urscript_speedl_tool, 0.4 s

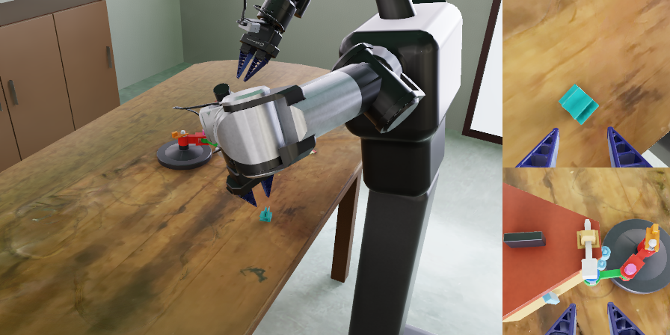R -24 530 1372, -50 74 -44, -74 -10 67, 25. L 24 719 1053, 21 92 33, 78 -36 51, 37. Camera 788, 0 51 86, 100 0 0

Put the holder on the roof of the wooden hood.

speedl(in_tool([0.000, 0.000, 0.000, 0.00, 0.00, 0.00]), a=5) # right
rq_move(193) # right
speedl(in_tool([-0.014, -0.003, -0.001, 0.00, 0.19, 0.67]), a=5) # left
rq_move(177) # left
